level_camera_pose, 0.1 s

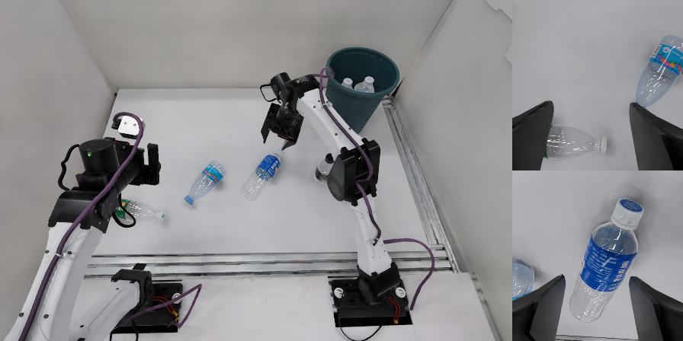R 65 732 551, -15 96 22, 94 21 -28, 56. L -281 609 390, 7 51 86, 99 7 -12, 67. Camera 854, 0 86 52, 100 -1 0
R516683388485596522594521472056 L430652348507551586599507488067

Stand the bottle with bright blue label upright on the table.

R516688382493599511591511459056 L430652348507551586599506488066
